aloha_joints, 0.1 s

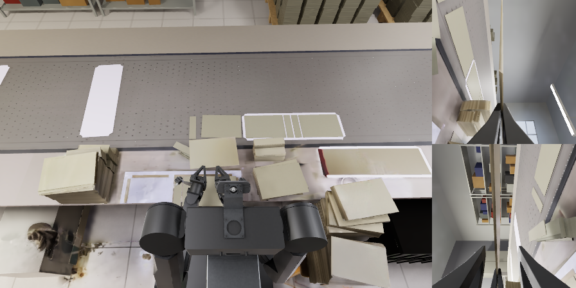R joints 11 1 39 -106 -84 -7 -22, 341 39 151, 96 28 -1, -1 0 -100, 34. L joints -20 -2 -11 114 88 4 -5, 348 110 157, 96 -26 -1, 1 0 100, 2. Camera -159 43 1249, 50 0 -86, 0 -100 -1
[-0.356, -0.032, -0.187, 1.997, 1.535, 0.074, -0.086, 0.02, 0.196, 0.011, 0.682, -1.846, -1.459, -0.126, -0.382, 0.34]

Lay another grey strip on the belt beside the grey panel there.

[-0.343, -0.078, -0.128, 1.998, 1.599, 0.083, -0.128, 0.00, 0.218, 0.018, 0.695, -1.871, -1.445, -0.116, -0.392, 0.34]
